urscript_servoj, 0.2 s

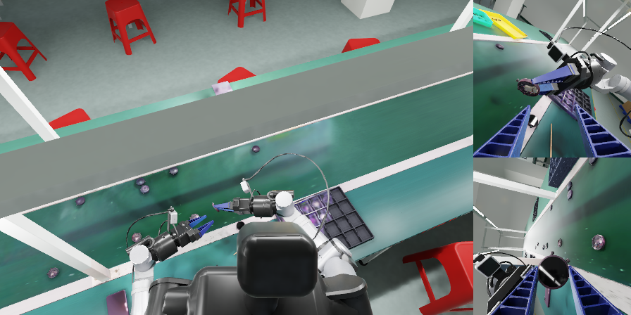R joints -43 -18 32 -63 -111 51 -103, 421 127 168, 18 96 -22, 21 -26 -94, 41. L joints 9 21 13 -101 109 64 142, 355 163 199, 61 -79 -7, -60 -52 61, 61. Camera -83 49 1292, 56 0 -83, -1 -100 0
servoj([-0.7464, -0.3110, 0.5598, -1.0944, -1.9322, 0.8897, -1.8031]) # right
rq_move(153) # right
servoj([0.1562, 0.3747, 0.2298, -1.7669, 1.9106, 1.1122, 2.4805]) # left
rq_move(104) # left

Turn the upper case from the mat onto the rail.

servoj([-0.7441, -0.3164, 0.6108, -1.1090, -1.8613, 0.8853, -1.8951]) # right
rq_move(181) # right
servoj([0.2356, 0.4068, 0.2067, -1.8609, 1.8260, 1.1074, 2.4839]) # left
rq_move(101) # left
